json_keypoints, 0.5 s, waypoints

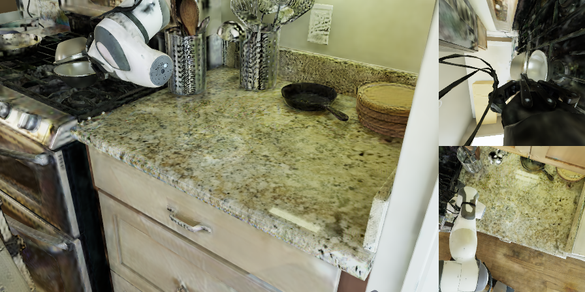R 515 464 139, -4 99 -10, 4 -10 -99, 3. Camera 57 -601 473, 58 65 -49, 75 -66 0
{"arm": {"points": [520.2, 345.1, 151.7, 514.6, 465.5, 151.0, 515.6, 463.2, 127.7]}}

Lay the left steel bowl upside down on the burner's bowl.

{"arm": {"points": [519.8, 344.3, 150.2, 512.8, 464.5, 147.6, 513.7, 462.4, 127.4]}}
